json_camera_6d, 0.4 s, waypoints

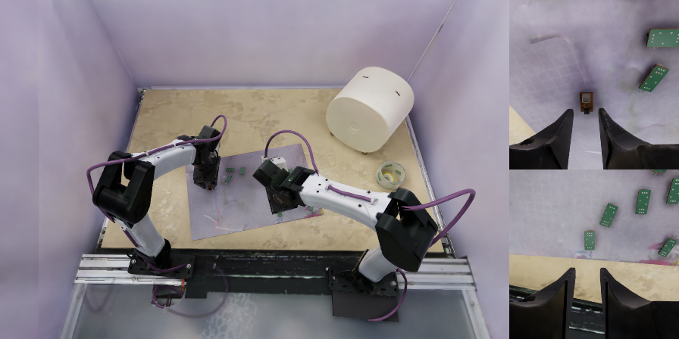R 81 116 889, -6 14 99, 96 -25 9, 25. L -161 53 996, 4 31 95, 100 6 -6, 25. Camera 915, -3 -48 -87
{"right": {"position": [0.081, 0.116, 0.889], "rotation": [-0.259, -0.958, 0.122, 0.964, -0.249, 0.092], "gripper": 0.025}, "left": {"position": [-0.161, 0.053, 0.996], "rotation": [0.077, -0.948, 0.308, 0.996, 0.062, -0.061], "gripper": 0.025}}

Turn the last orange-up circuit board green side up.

{"right": {"position": [0.081, 0.116, 0.889], "rotation": [-0.259, -0.958, 0.122, 0.964, -0.249, 0.093], "gripper": 0.026}, "left": {"position": [-0.158, 0.037, 1.003], "rotation": [0.073, -0.967, 0.243, 0.997, 0.060, -0.057], "gripper": 0.026}}
